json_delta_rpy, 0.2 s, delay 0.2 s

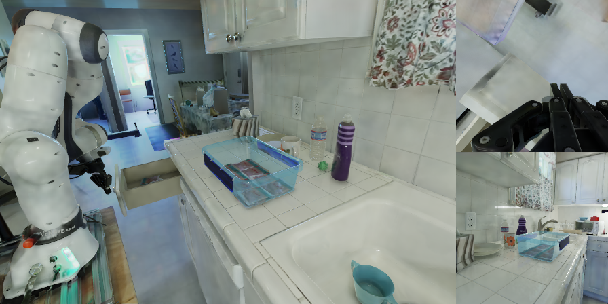R 126 378 -87, 15 -10 -98, -52 84 -16, 6. Camera 156 -695 438, 47 79 -38, 84 -53 -7

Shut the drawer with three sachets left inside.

{"arm": {"position": {"x": 0.7, "y": 0.0, "z": -4.0}}}
